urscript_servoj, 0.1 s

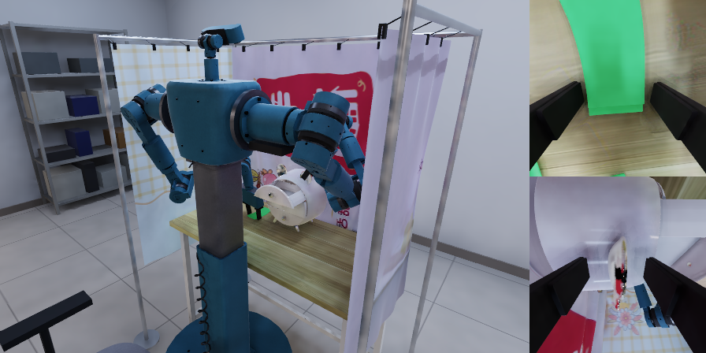R joints 146 -94 49 87 58 -101 -26, 463 -79 270, 0 53 -85, -100 0 0, 57. L joints 65 93 -38 -86 -11 96 -43, 395 188 14, 18 -3 -98, -17 -98 0, 71. Camera -692 -782 750, 72 60 -34, 64 -77 0
servoj([2.5489, -1.6383, 0.8636, 1.5182, 1.0192, -1.7598, -0.4543]) # right
rq_move(52) # right
servoj([1.1303, 1.6318, -0.6693, -1.4927, -0.1905, 1.6834, -0.7474]) # left
rq_move(3) # left

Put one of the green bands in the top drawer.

rq_move(53) # right
servoj([1.1296, 1.6317, -0.6681, -1.4918, -0.1909, 1.6836, -0.7472]) # left
rq_move(0) # left
